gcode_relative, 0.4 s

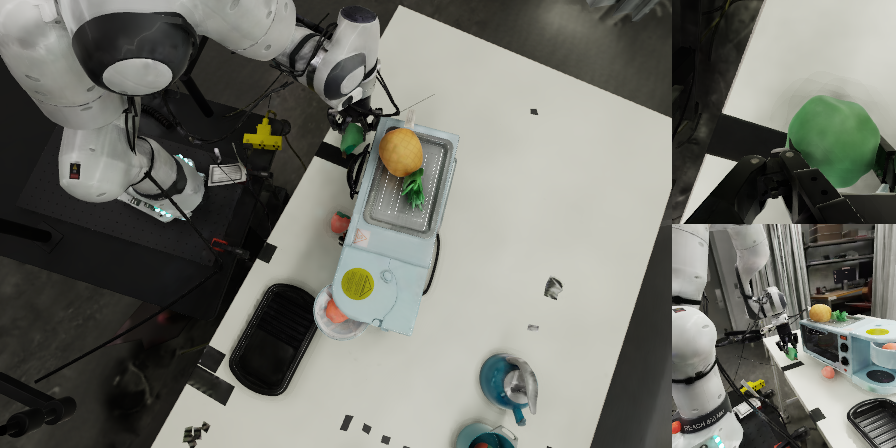R 411 272 40, 8 -23 -97, 97 26 2, 50. Camera 497 -180 947, -7 22 -97, 96 29 0

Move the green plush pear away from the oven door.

G91 G1 X0.0 Y1.1 Z2.3 A0.2 B-0.1 C0.0 S10.1
